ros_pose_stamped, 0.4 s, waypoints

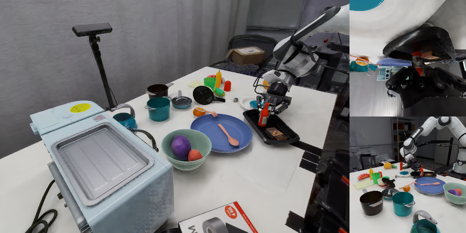R 476 -189 55, -1 85 -53, -100 -1 2, 29. Camera 311 572 492, 57 -62 -54, -75 -66 -2
pose: {position: {x: 0.4763, y: -0.1888, z: 0.0546}, orientation: {x: -0.617, y: 0.619, z: 0.349, w: 0.337}}
gripper: {position: 0.0291}

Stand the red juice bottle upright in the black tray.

pose: {position: {x: 0.4830, y: -0.1908, z: 0.0519}, orientation: {x: -0.616, y: 0.620, z: 0.344, w: 0.344}}
gripper: {position: 0.0055}
